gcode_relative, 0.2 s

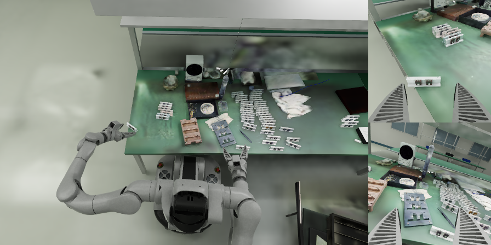R 365 -262 179, 93 -1 -37, 11 -95 30, 119. L 491 442 62, 63 -36 -69, -51 -86 -2, 104. Camera -188 24 1378, 51 2 -86, 8 -100 2

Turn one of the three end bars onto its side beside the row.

T1 G91 G1 X0.0 Y0.0 Z0.0 A0.0 B0.0 C0.0 S118.9
T2 G91 G1 X4.6 Y4.2 Z-0.6 A-0.4 B0.5 C-0.1 S104.7
